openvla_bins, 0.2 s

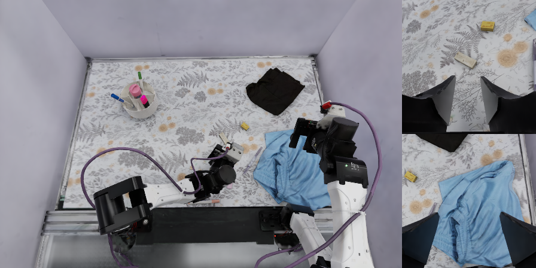R 363 13 751, 12 -42 90, 99 15 -6, 93. L 90 59 849, 35 -70 62, 88 47 3, 40. Camera 896, -1 -37 -93

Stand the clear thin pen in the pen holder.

128 128 128 128 128 128 255 144 143 128 110 132 140 110
